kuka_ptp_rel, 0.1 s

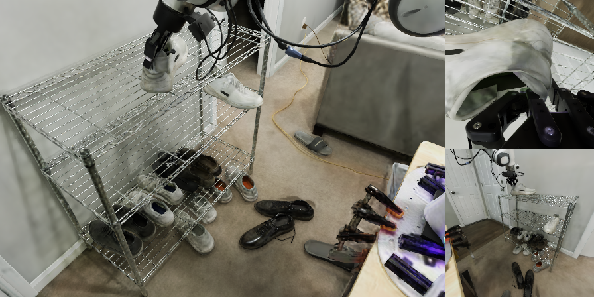R joints 27 42 -23 -74 44 134 -38, 818 195 259, 38 32 -87, -46 88 12, 20. Camera 200 664 647, 44 -58 -69, -78 -62 2

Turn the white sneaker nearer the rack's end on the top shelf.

PTP_REL {A1 0.66, A2 1.00, A3 -1.13, A4 0.94, A5 -0.92, A6 0.72, A7 4.95}
GRIP(0.1)
